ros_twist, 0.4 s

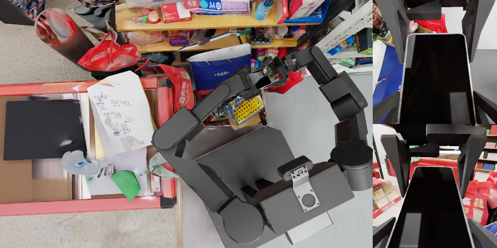R 410 -151 528, 0 100 -3, 100 0 0, 79. L 410 -96 544, 0 -54 -84, -100 0 -1, 78. Camera 289 255 1654, 7 -4 -100, -43 -90 0

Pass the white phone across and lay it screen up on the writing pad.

right_twist: {linear: {x: 0.000, y: 0.000, z: 0.000}, angular: {x: 0.00, y: 0.00, z: 0.00}}
right_gripper: {position: 0.038}
left_twist: {linear: {x: -0.002, y: 0.000, z: 0.001}, angular: {x: 0.00, y: -0.02, z: 0.01}}
left_gripper: {position: 0.038}
